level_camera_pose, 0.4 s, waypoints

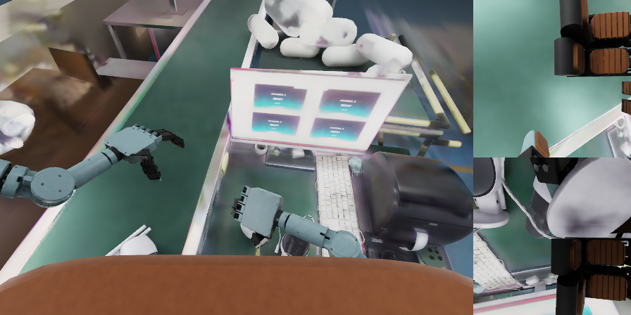R 55 667 293, 40 85 33, 63 0 -78, 25, tips -64 -83 95, -78 -120 115, -58 -139 114, -14 -81 61, 5 -92 52. L -240 559 415, 4 98 -18, 17 17 97, 122, tips -79 56 118, -108 192 102, -82 203 99, -12 82 60, 8 91 52. Base. Camera 775, -1 79 62, 100 1 0
R514667323540585533563500422025t500500500i500500500m500500500r500500500l500500500 L440640354504598482517517597122t500500500i500500500m500500500r500500500l500500500 B500500500

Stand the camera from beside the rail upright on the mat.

R514667324539587530562499421001m500499500r500500501 L440640354504598482517517597124i500499500
